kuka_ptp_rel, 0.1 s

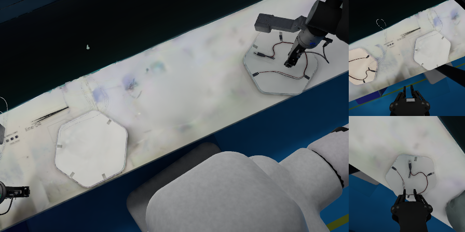R joints 68 99 -98 -106 45 54 34, 244 -478 81, -1 0 -100, 50 -87 -1, 26. L joints -126 74 144 -109 -90 68 -3, 335 368 153, 0 0 -100, -50 -86 0, 17. Camera 110 37 1093, 18 -12 -98, -56 -83 0

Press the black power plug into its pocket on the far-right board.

R: PTP_REL {A1 0.68, A2 -1.90, A3 1.79, A4 0.36, A5 -2.35, A6 1.81, A7 3.05}
L: GRIP(17.3)
